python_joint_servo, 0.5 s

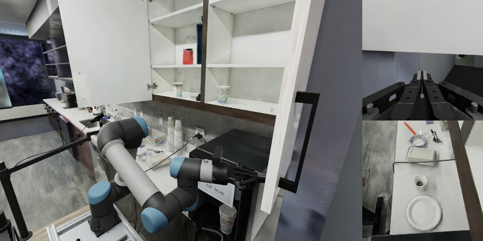R joints -269 -70 93 -206 -64 1, 259 -718 560, 46 -89 4, -89 -46 0, 1. Camera -248 -848 890, 69 66 -29, 69 -72 0
arm.servo_j([-4.687, -1.218, 1.630, -3.596, -1.123, 0.021])
arm.gripper.move(0.001)

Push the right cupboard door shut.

arm.servo_j([-4.686, -0.971, 1.443, -4.045, -1.155, 0.185])
arm.gripper.move(0.000)
